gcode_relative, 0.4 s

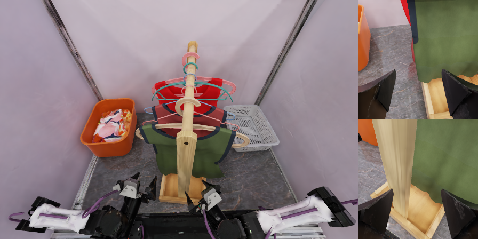R 112 -39 233, 87 49 -5, 49 -86 12, 78. L 152 160 254, 97 -25 0, -25 -97 3, 73. Camera -64 17 848, 66 0 -75, -2 -100 -2

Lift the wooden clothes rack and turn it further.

T1 G91 G1 X-0.9 Y3.7 Z-0.9 A-0.1 B0.0 C-0.3 S79.3
T2 G91 G1 X3.5 Y4.2 Z-0.2 A-0.2 B-0.2 C0.9 S72.8
